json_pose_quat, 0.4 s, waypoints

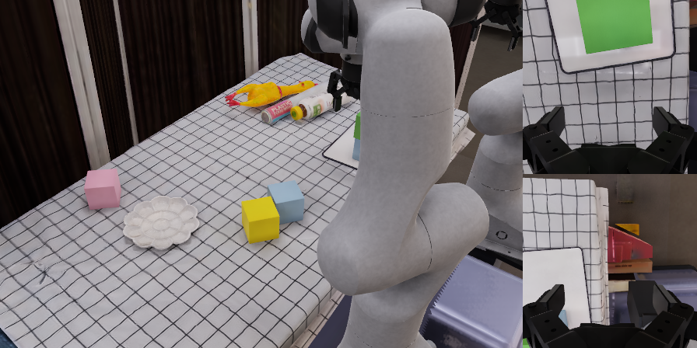R 170 -546 307, 0 0 -100, -100 -2 0, 85. L 352 -206 180, 0 0 -100, -100 6 0, 85. Camera -173 759 840, 51 -60 -62, -76 -65 0
{"right": {"position": [0.170, -0.546, 0.307], "rotation": [0.002, -0.715, 0.699, 0.001], "gripper": 0.085}, "left": {"position": [0.352, -0.206, 0.180], "rotation": [0.002, 0.685, -0.728, 0.001], "gripper": 0.085}}

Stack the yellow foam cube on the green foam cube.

{"left": {"position": [0.365, -0.045, 0.149], "rotation": [0.002, 0.585, -0.811, 0.001]}}
